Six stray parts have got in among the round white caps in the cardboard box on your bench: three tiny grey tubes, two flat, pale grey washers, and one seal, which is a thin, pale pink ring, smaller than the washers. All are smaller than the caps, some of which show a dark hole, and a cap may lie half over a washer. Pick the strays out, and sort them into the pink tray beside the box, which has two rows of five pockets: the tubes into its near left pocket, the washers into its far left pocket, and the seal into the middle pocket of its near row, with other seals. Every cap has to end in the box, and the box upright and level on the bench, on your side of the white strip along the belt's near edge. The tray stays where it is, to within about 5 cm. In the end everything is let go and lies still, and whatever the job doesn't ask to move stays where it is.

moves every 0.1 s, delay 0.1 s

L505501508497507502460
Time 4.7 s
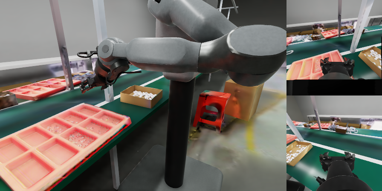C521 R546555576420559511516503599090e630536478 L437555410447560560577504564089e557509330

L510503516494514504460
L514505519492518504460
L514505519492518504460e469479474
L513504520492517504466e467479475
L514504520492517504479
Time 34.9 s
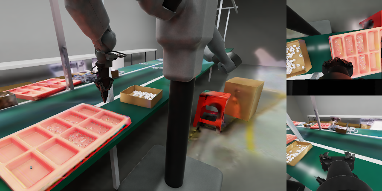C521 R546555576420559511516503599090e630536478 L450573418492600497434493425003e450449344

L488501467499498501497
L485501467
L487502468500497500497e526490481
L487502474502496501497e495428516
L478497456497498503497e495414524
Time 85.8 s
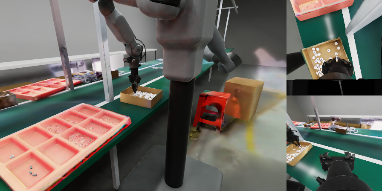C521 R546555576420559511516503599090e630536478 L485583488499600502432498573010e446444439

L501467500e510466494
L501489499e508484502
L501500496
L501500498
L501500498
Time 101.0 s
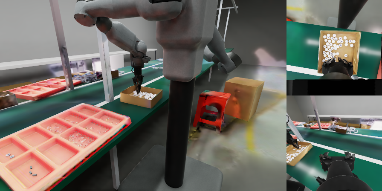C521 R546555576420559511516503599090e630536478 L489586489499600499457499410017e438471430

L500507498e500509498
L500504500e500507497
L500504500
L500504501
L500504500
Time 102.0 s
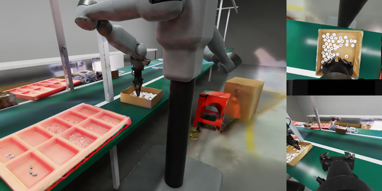C521 R546555576420559511516503599090e630536478 L489591489498600499458499409017e438474430

L500504500
L500503500
L500500500
hold
L500499500
L500498499
L500498499
hold
L500500499
L500503499
L500503500500500500483
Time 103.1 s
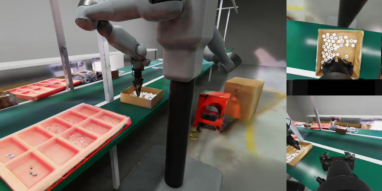C521 R546555576420559511516503599090e630536478 L489591489498600499457499410016e438475430

L500502500500500500483
L500501500500500500491
L500501500500500500494
L500501500500500500494
L500501500500500500494
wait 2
L500495500
L500489500
L500473500
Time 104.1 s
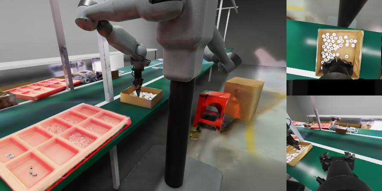C521 R546555576420559511516503599090e630536478 L489590489498600499457498410006e438473429

L501461501
L501457502
L501458501
L500474501
L500490502
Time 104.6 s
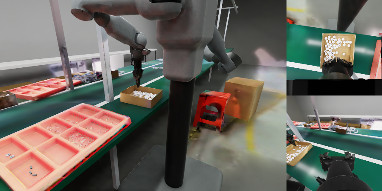C521 R546555576420559511516503599090e630536478 L489574489498600499458499409006e436465427

L501498499
L501498499
L501498499
L501498499
hold
hold
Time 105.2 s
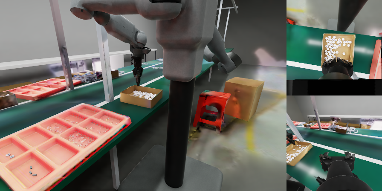C521 R546555576420559511516503599090e630536478 L489573489498600499457499410006e436464425

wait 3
L494500487
L488500474499500502494
L485501467499500503494
L487501467
L486501467499500502494
L486501467498501502494
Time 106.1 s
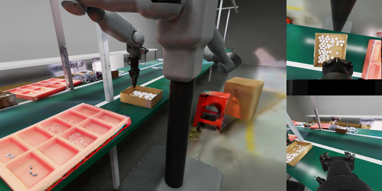C521 R546555576420559511516503599090e630536478 L483572476495600499458497409006e433461415

L486501467498501502494
L485501467499500502494
L487500467499500502494
L487500466499500502494
L487501467499501502494
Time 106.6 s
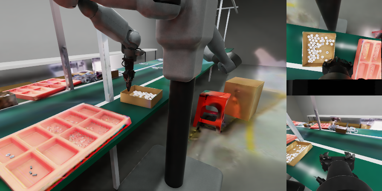C521 R546555576420559511516503599090e630536478 L475572460491600497458493409006e432457400

L487501466499501502494
L487501467499500502494
L487501467499500502494
L486500467499500502494
L487500466498500502494
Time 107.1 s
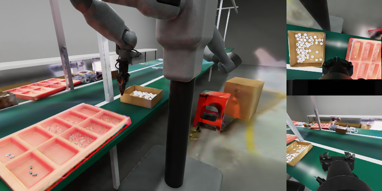C521 R546555576420559511516503599090e630536478 L466572442487599495458490410006e434453381

L487501467
L487501467499500502494
L486500467
L488500467498500501494
L486501467499500502494e519498461
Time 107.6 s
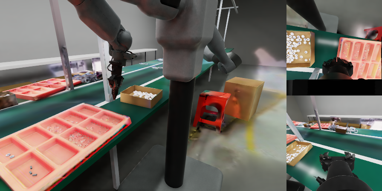C521 R546555576420559511516503599090e630536478 L459572427483598494459487410006e439451362

L486501467499500502494
L488501466499499502494
L486501467499500502494
L488502467498500501494
L486502468499499502494
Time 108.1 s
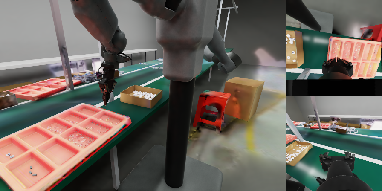C521 R546555576420559511516503599090e630536478 L451572411479598492458484411006e454456339

L485503468499499502494
L486505468499498502494
L485506471
L484506471501498502494e553523483
L482507467499499503494e533496488
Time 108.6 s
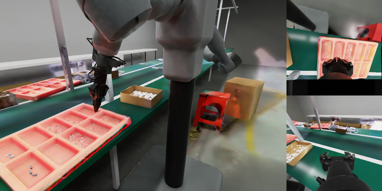C521 R546555576420559511516503599090e630536478 L443574394475596491459481411006e490485316

L486510465498499502494
L487513466
L486514468499499501494e515487494
L491509478e501483496
L494512482498499501494
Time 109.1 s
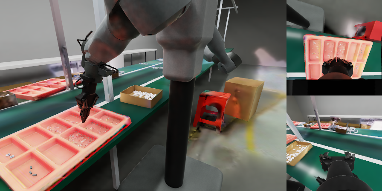C521 R546555576420559511516503599090e630536478 L436579381472596490460479411006e501482312

L492514485
L494516483499499500494e492484499
L497511487e488480500
L497509491
L498510494499501501494
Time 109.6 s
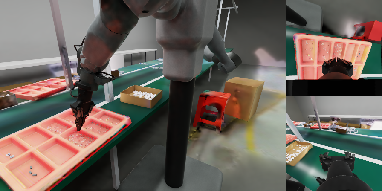C521 R546555576420559511516503599090e630536478 L433584375471595489461478410006e498476311

L499511494
L501510495e483486503
L499508495e480484504
L499507496
L500508495
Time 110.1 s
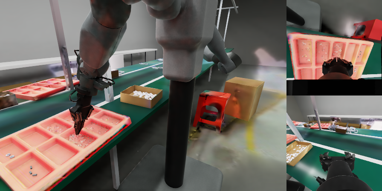C521 R546555576420559511516503599090e630536478 L432588373470595489461477411006e493471312

L499507496
L500506496
L501504497e491495503
L501503498e492495502
L500502499
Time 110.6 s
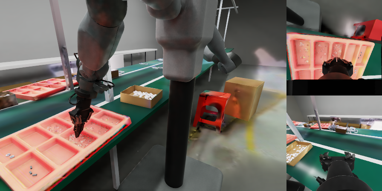C521 R546555576420559511516503599090e630536478 L431589373470595489461477411006e491470313

L500502499
L500501499
L500501499
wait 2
L500500500499500500519
L500500500500500500519
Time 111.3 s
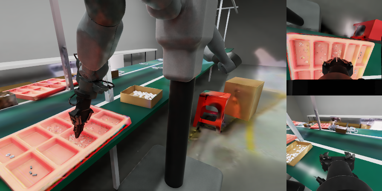C521 R546555576420559511516503599090e630536478 L431590373470595488461477411008e490470313

L500500500500500500515
L501500499500499500505
hold
hold
hold
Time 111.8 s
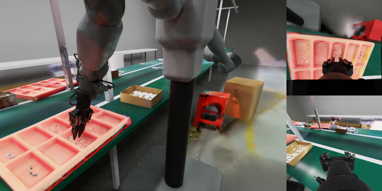C521 R546555576420559511516503599090e630536478 L431590373470595489461477411024e491470313

L503482501
L506463502
L509450509
L511446512e529490494
L512452512e520485496
L511460508
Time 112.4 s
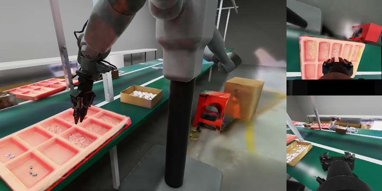C521 R546555576420559511516503599090e630536478 L436571374471595488462477410024e503469310

L507479505
L501493503
hold
hold
hold
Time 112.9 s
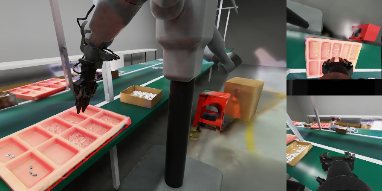C521 R546555576420559511516503599090e630536478 L439563375470595489461477411024e508467309

hold
hold
hold
hold
hold
